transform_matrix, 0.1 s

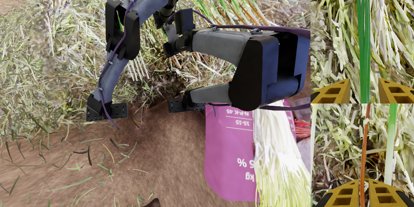R 305 -136 167, 51 22 -83, 38 -92 -2, 7. L 462 -123 176, 43 -2 -90, 21 -97 12, 29. Camera -83 -2 655, 19 -7 -98, -10 -99 5
right matrix: 0.774 0.381 0.506 0.305 0.308 -0.925 0.224 -0.136 0.553 -0.018 -0.833 0.167; gripper: 0.007
left matrix: 0.878 0.212 0.429 0.462 0.242 -0.970 -0.016 -0.123 0.412 0.118 -0.903 0.176; gripper: 0.029

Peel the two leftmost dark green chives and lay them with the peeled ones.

right gripper: 0.002
left matrix: 0.885 0.204 0.418 0.463 0.229 -0.973 -0.010 -0.127 0.405 0.105 -0.908 0.161; gripper: 0.030
